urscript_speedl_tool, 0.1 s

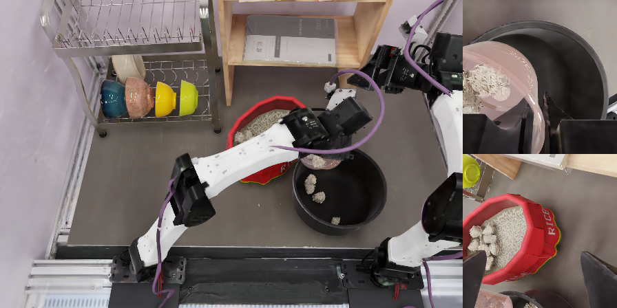R 297 675 573, -59 43 68, 78 53 34, 85. L 236 741 408, 47 74 47, 88 -33 -35, 6. Camera 950, -4 88 48, 100 4 0

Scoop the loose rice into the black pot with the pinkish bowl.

speedl(in_tool([0.000, 0.000, 0.000, 0.00, 0.00, 0.00]), a=5) # right
rq_move(0) # right
speedl(in_tool([-0.048, 0.178, 0.026, -0.72, 0.05, 0.00]), a=5) # left
rq_move(255) # left
